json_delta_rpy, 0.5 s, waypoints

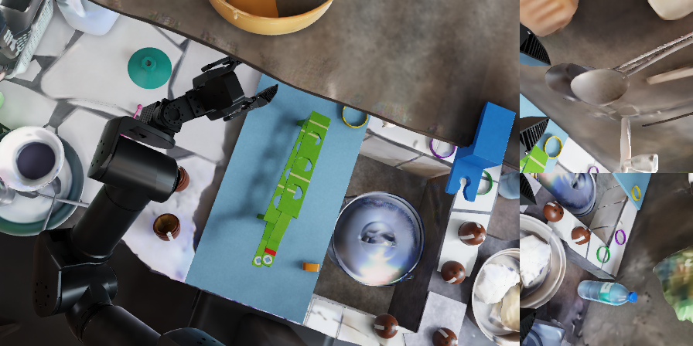R 259 -545 482, 69 40 -60, 49 -87 -2, 94. L 542 294 525, 73 -56 -40, -67 -69 -27, 56. Camera 217 299 1380, 16 -7 -98, 33 -94 12

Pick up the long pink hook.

{"left": {"position": {"x": -79.7, "y": 194.6, "z": -220.0}, "rotation": {"roll": 13.3, "pitch": 31.5, "yaw": 34.4}, "grip": 0.60}}
